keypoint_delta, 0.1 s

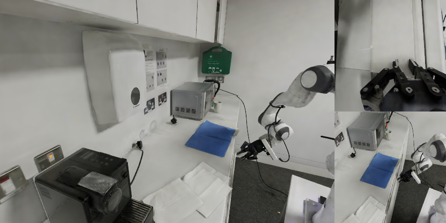R 461 643 888, -85 52 -7, -52 -82 25, 30. Camera 563, -1 34 94, 100 2 0

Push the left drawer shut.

R484509510503504500498496502
